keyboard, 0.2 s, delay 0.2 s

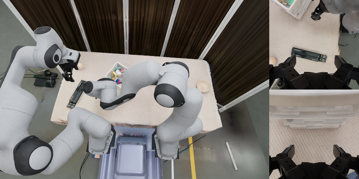R -176 978 448, 21 94 28, 81 0 -59, 85. L -364 743 481, 6 100 -4, -7 -3 -100, 85. Camera 1119, 1 89 46, 100 -1 0

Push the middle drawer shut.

esc
